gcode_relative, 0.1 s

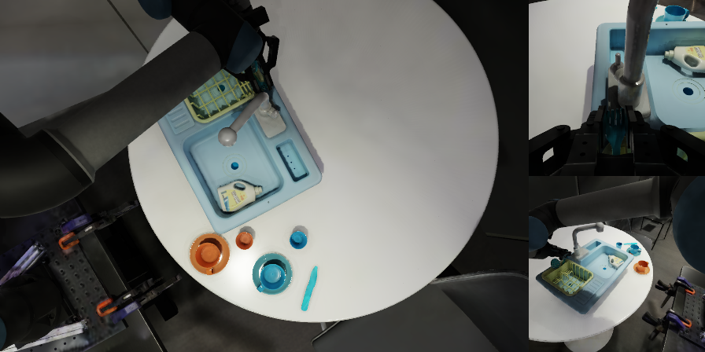R 714 123 148, -9 -79 -61, -99 12 0, 17. Camera 583 -101 995, 3 6 -100, 84 -54 -1

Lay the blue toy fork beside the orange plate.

G91 G1 X0.0 Y0.0 Z13.2 A-3.2 B0.5 C-0.1 S0.0
